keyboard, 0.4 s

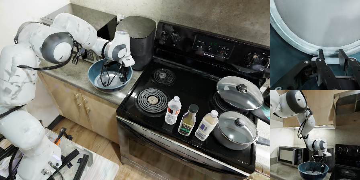R -60 852 824, 1 99 -15, 24 14 96, 31. Camera 853, 1 75 66, 100 -1 0

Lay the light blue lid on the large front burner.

> r44 i3 x31
